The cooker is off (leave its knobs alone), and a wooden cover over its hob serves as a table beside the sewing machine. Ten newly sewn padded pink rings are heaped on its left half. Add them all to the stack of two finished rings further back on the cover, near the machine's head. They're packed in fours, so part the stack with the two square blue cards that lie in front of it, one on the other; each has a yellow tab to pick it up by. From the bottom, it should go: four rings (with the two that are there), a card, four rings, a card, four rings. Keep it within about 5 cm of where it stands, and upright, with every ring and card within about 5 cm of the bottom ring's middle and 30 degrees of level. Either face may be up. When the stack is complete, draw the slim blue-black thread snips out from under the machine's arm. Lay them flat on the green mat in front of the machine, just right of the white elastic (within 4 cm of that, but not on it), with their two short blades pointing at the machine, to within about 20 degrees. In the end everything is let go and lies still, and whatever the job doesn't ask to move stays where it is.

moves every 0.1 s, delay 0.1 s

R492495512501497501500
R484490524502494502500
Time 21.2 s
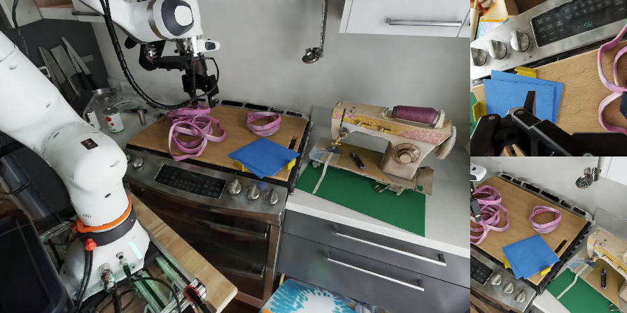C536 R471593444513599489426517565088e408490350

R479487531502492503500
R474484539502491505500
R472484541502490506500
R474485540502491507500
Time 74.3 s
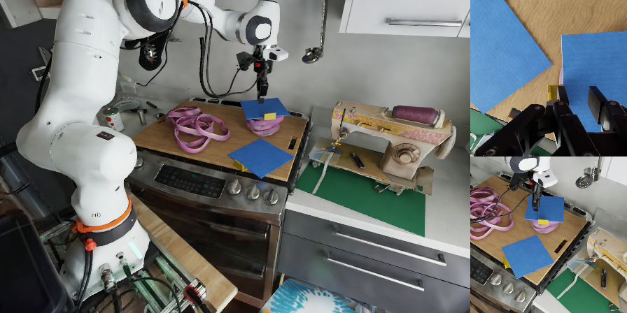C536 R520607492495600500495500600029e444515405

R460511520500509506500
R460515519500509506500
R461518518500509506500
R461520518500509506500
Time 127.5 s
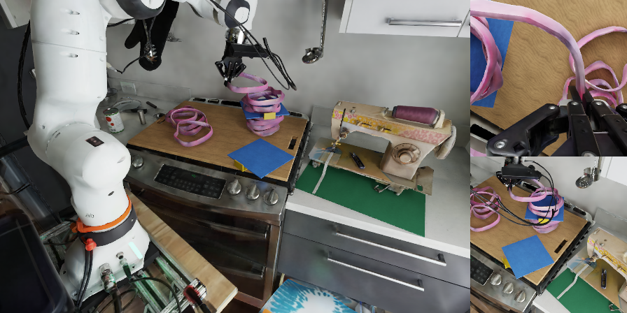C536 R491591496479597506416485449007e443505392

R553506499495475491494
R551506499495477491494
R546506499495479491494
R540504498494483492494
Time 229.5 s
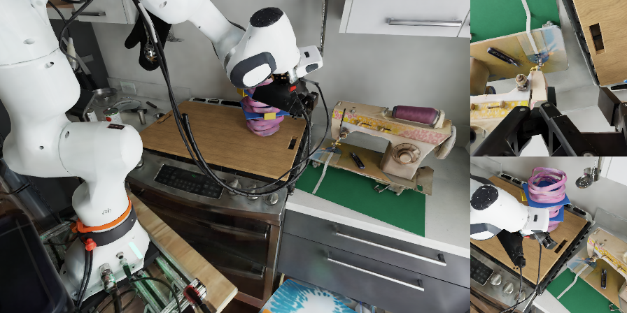C536 R554591432543580542430499572050e435492357

R524507505497494494500
R522508507497494495500
R528518506497492496500
R534526505497491496500
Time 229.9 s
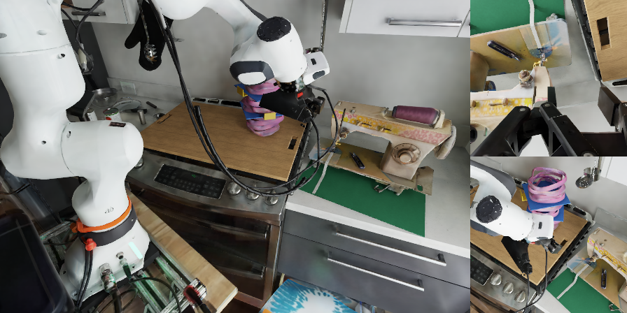C536 R559593432544577545428500570050e435494370

R532524505497492497500
R536528504498492497500
R537530506500491497500
R540532507501490497500
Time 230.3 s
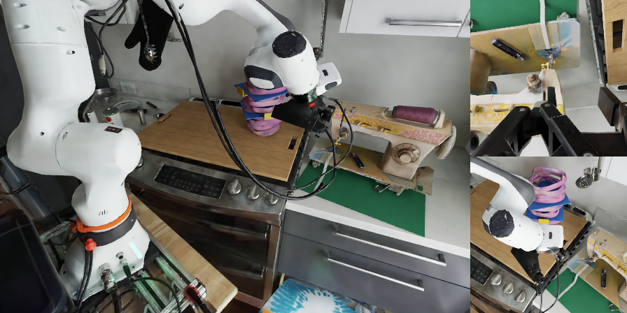C536 R568600431544576548425501566050e439499383

R534527506500491497500
R536528506501491497500e535529525
R537530509502491497500
R539532509503490496500
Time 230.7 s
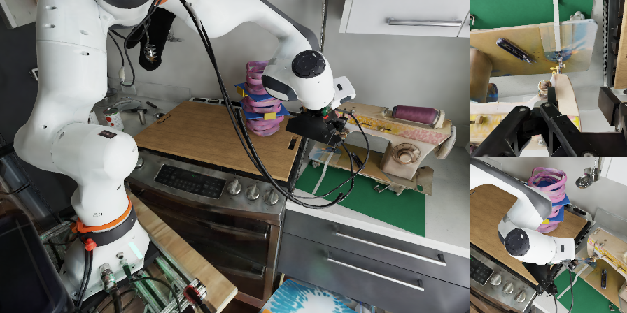C536 R577608430542575552422501562050e447507391

R534528507502491497500
R535530506502491497500
R536531508503490497500
R539533509504490496500
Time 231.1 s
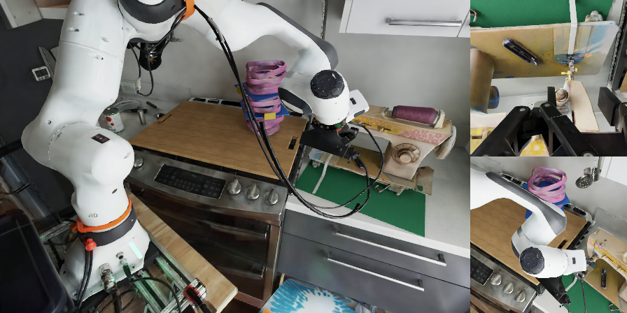C536 R587617429540572557418500557050e458516395

R534528508503491497500
R535530506503491497500
R536531507503491497500
R538532508504490496500
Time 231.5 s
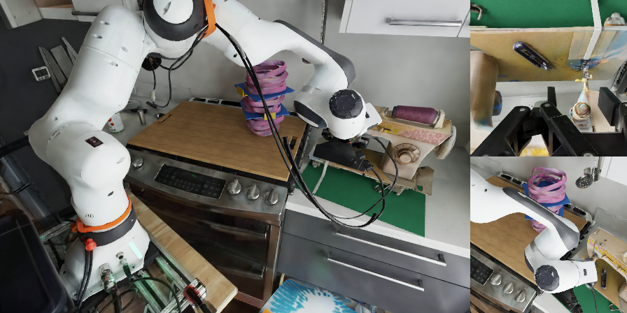C536 R595623428538570560416500554050e467524397

R533529507504491497500
R530527507504491497500
R527524507503492497500
R524520508503492497500
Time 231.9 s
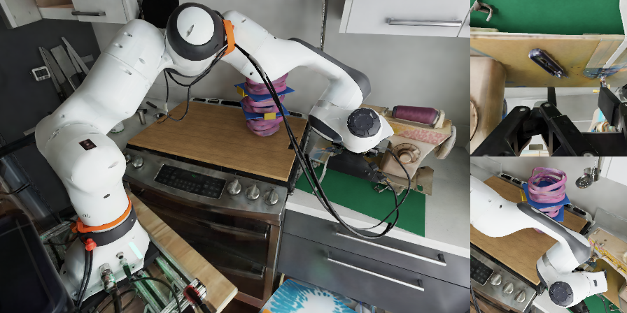C536 R604631428536568564413499549050e475534396

R521517508503493497500
R517514508503493497500
R514512508503494497500
R512510507504494498500
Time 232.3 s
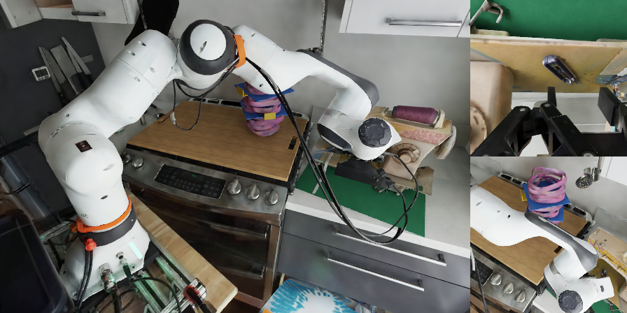C536 R609635428535567565412500547050e480541394

R510510507504495498500e514515488
R510509506504495498500
R509509506503495498500
R508508505502495498500
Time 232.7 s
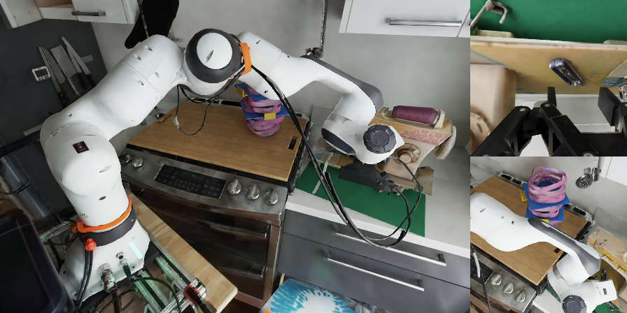C536 R611637428534566567411499546050e482543393

R505506506502495498500
R502505506501495498500
R501504506502495499500
R500503506502495499500
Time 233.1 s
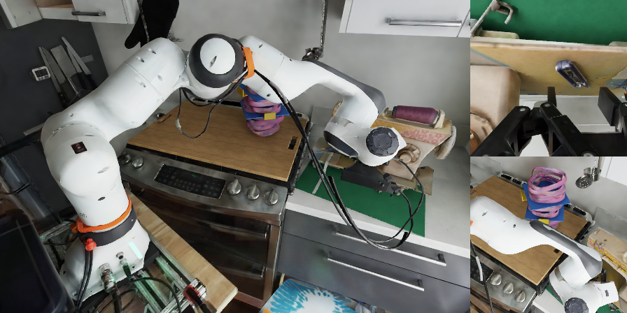C536 R613638428534566567411500546050e484545392

R500503505502496499500
R500503503501497499500
R500503502
R500501502
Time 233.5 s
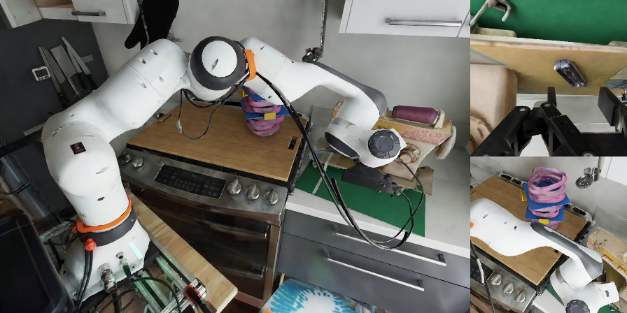C536 R613639429532565569410500543050e485546391

hold
hold
hold
hold
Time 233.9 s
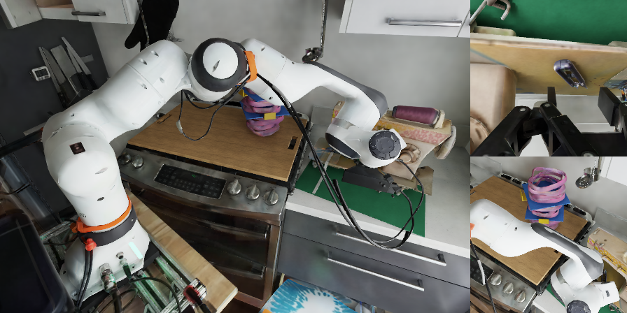C536 R613638430532564569409500542050e485547391

hold
R503506507500500500507
R508511515500500500507
R511515520500501500506
R514518521
R515518518500503501500
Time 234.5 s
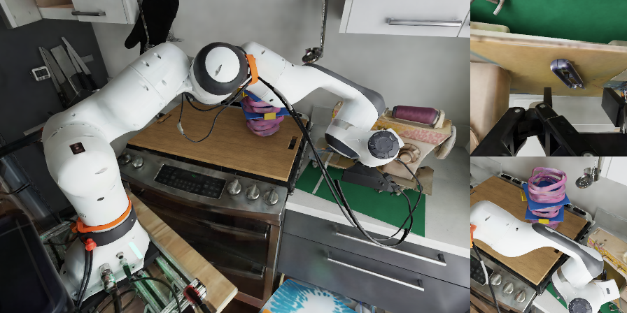C536 R614642435531565570408501540057e486551391

R516516515500504501500
R515512512501504501500
R514509510501504500500
R512506507501504500500
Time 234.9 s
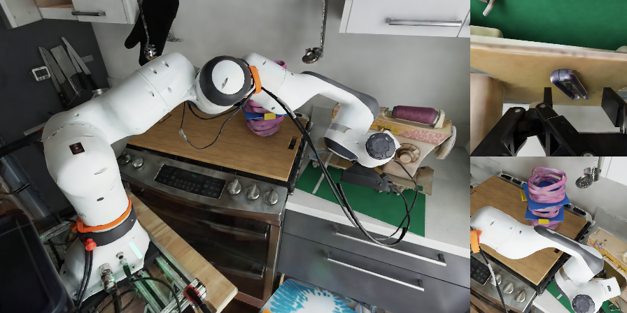C536 R616646439531565570408501540057e487556391

R510505504501504500500
R508504502501504501500
R507504501501504501500
R507502501501504501460
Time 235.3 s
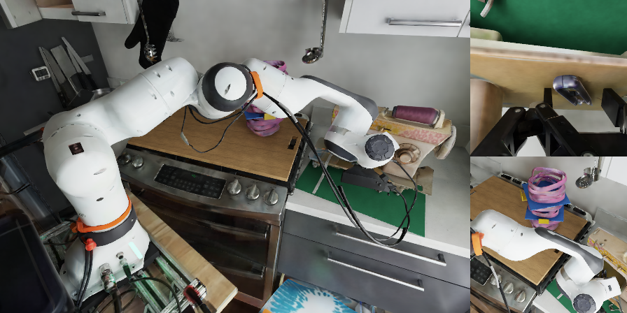C536 R616648440531565569408501540057e488559391

R506502501501504501460
R506502500501504501460
R505504499501504501462
R504504499501504501477
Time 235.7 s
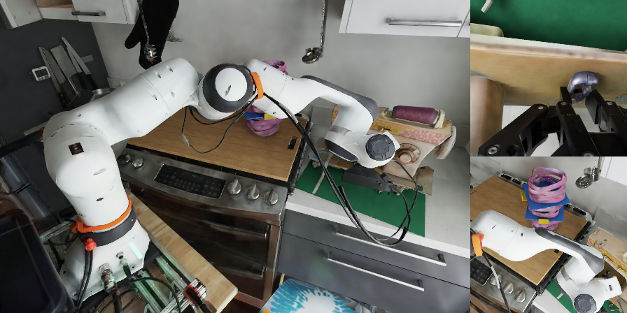C536 R617647440531564570408502540021e488559391

R504504499501504501480
R503504499500503501480
R502504499500502501480
R497496493
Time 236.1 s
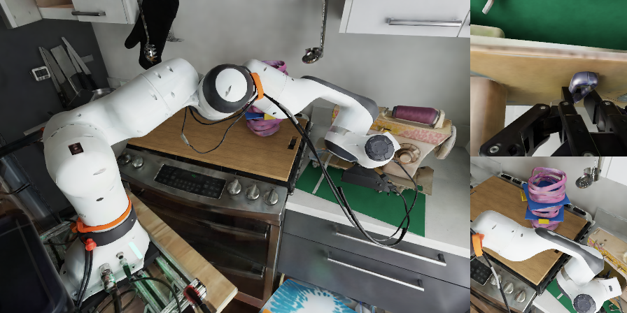C536 R618647440532564570409501542021e488559391

R492487487
R479487479499503501490
R465487473499504501490
R462487476500504500490
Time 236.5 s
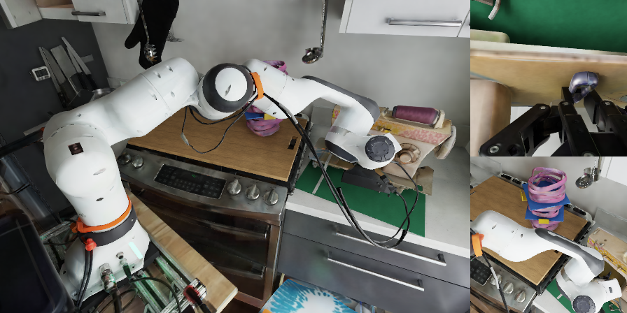C536 R617647436534564569410500544021e487557391

R452487476500503500490
R445487476500503500490
R439487475500503500490e470433502
R435488474500504499490e469432499
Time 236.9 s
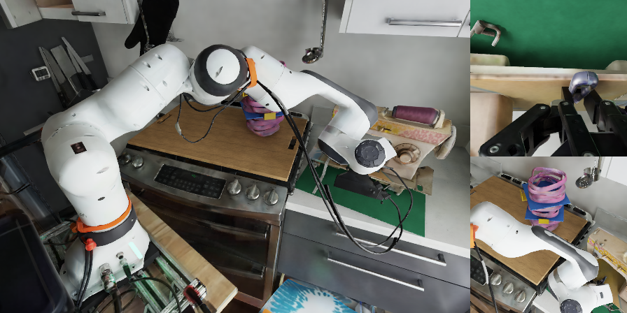C536 R610647429537565566413500549021e483547393

R432488475500503499490
R433488478501503500490
R443487485
R448486488
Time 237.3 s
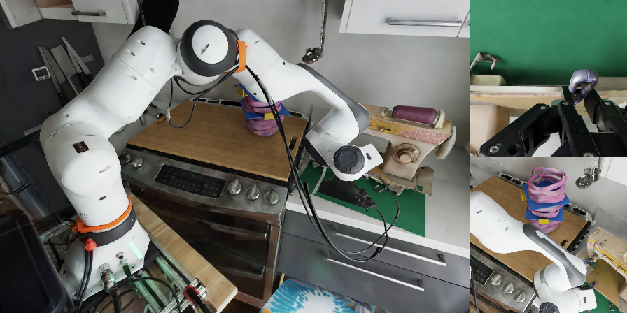C536 R597648420541566564416500554021e478536393

R455485491501500499490
R459485493
R462485495501500498490
R465484497
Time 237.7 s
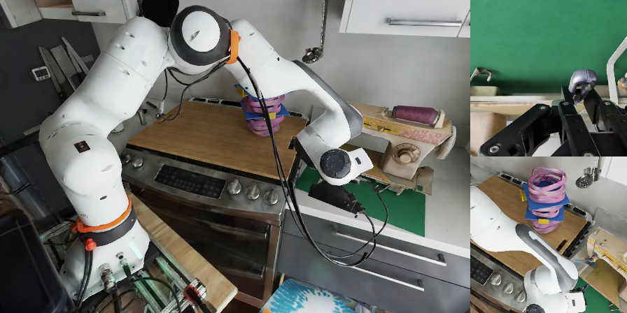C536 R590648417541566563417500555021e475530392

R468484498502500498490
R470484498
R471484499
R472484499
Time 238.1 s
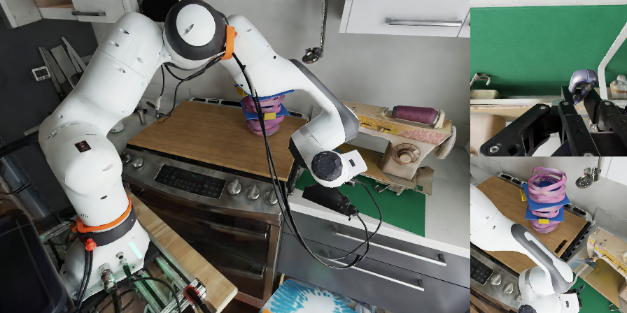C536 R586648414542566562418499557021e474527391

R473484500
R475484501
R478484503
R480484504501498498490
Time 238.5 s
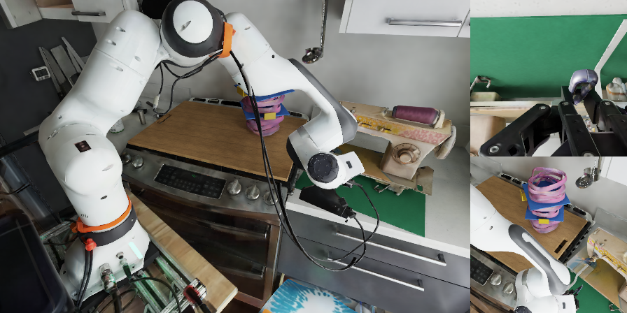C536 R585648413543566562418499557021e473526391

R481484505501498498490
R481484505501498498490
R481484505501498498490
R483485503
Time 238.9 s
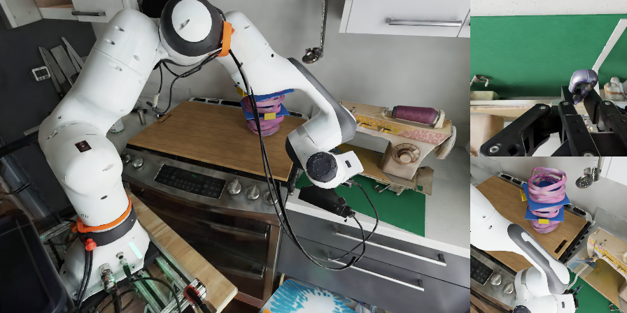C536 R583647414542566563417500556021e472525391

R486488500
R490492497
R495497496
R499501497
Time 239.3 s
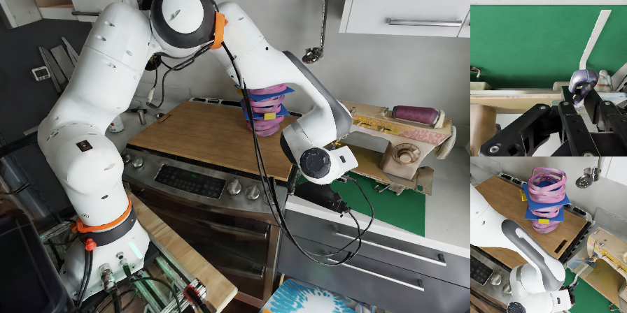C536 R580643415543564563417500556021e469521390

R502503499
R503503501
R503503502
R503503502
R503503501
R503503501
R504503501
R504503501
R504503501
R504513501
R504524502
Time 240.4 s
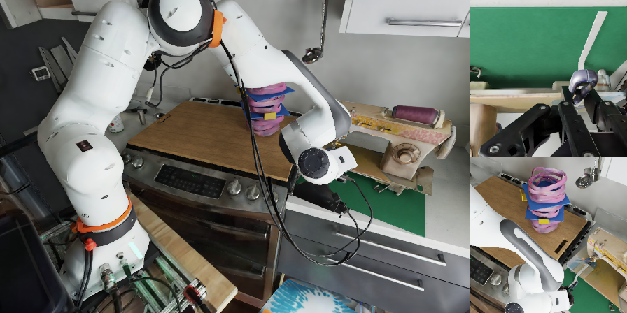C536 R579644414543564563417500556021e470521390

R505531503
R505535505
R506532506
R508528506
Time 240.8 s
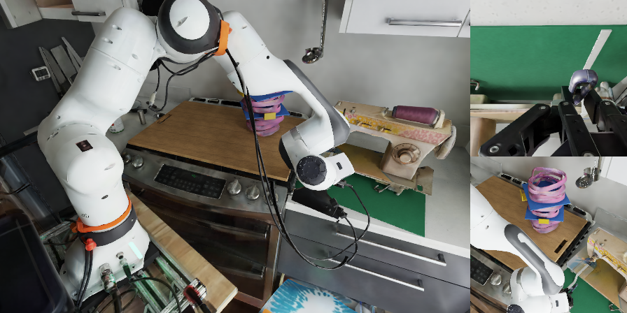C536 R580652415543565563417500556021e472526392

R508523505
R508519504
R506515502
R505512501
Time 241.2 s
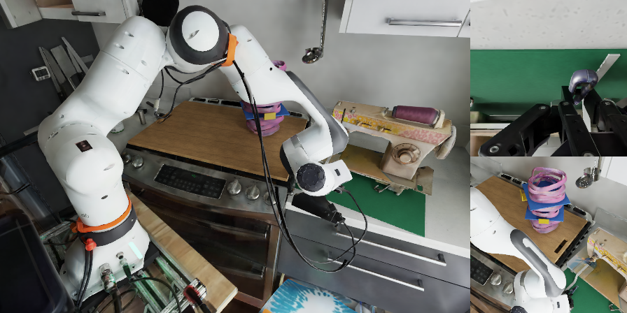C536 R581659417543566562417500556021e475532394

R504509500
R503506500
R503504500
R502502500
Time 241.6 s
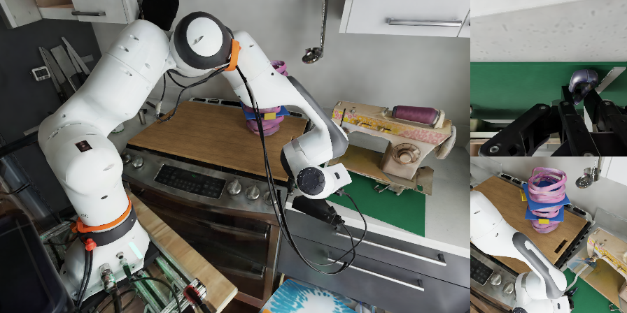C536 R581662417543566562417501556021e476534395

R502501500502500499516
R502500500502500499516
R502500499502500499516
R501500499501500500508
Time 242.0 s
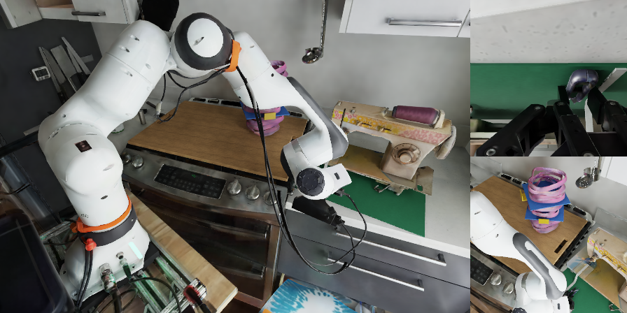C536 R582662417543565563417501556037e476534395

R499491496
R496481494
R491467490500500500534
R486453486500499500534
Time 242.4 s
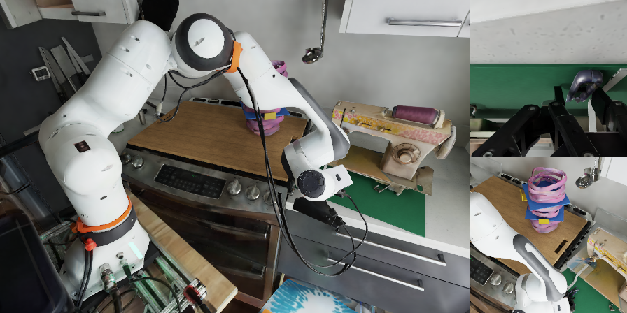C536 R583660416544564563418501557038e476532393

R479439481500499501533
R471430477500499502520
R465425477500499503508
R461425477501500504500
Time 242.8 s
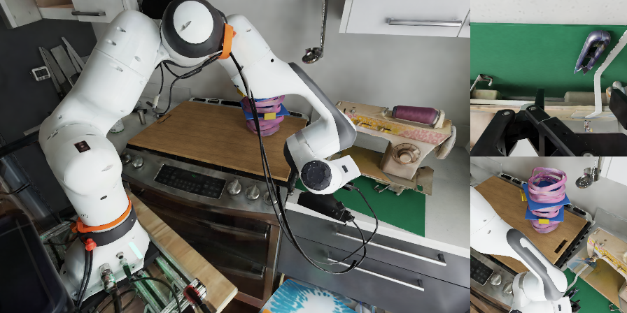C536 R583644410546563563417504556071e471523389

R463446485501500505500
R468468492500500505500
R472488498499500506500
R477499500498500506500
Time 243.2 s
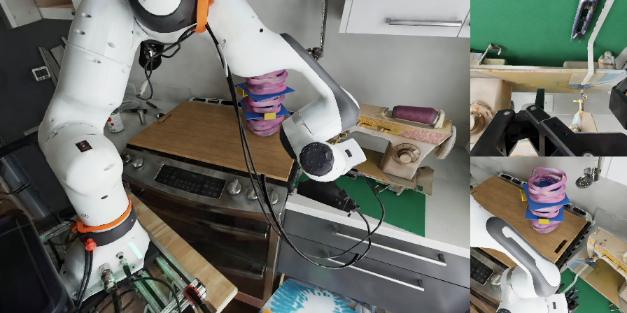C536 R579630406546561564417503556071e465513383

R481502500498500506500
R484500500498500505500
R487497499499500504500
R491494499
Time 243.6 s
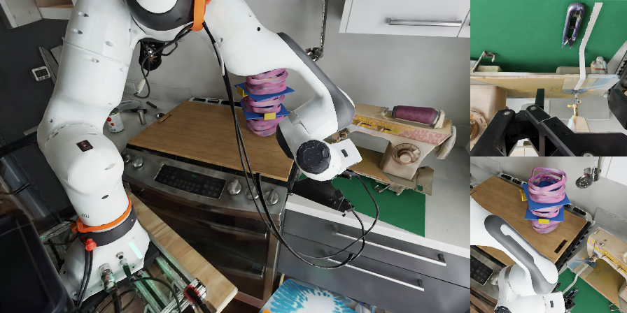C536 R576632406543564563417501556071e463511383

R495493499
R497495499
R499498499
hold
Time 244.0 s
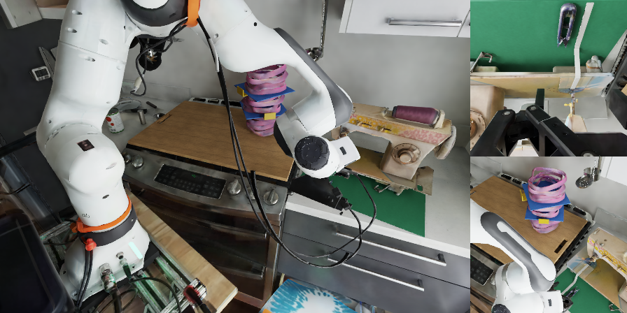C536 R574630406543564563417500556071e462510382

R501502500
R502502500
R502502501
R502502501
R502502501
R502502501
R502502501
R502502501
R502502501
R502502501
R502502500
R503502500
R503501500
R503501500
R503502499
R502502499
R502502499
R501502499
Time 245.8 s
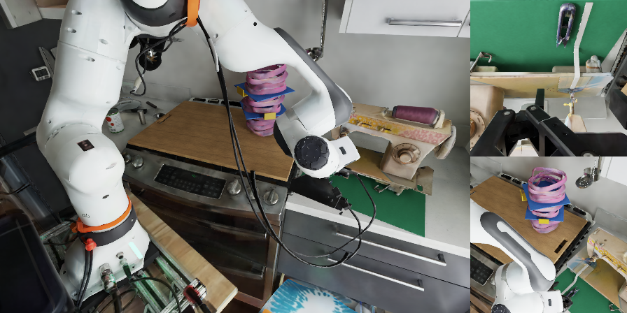C536 R574631406543564563417500556071e462510382

done
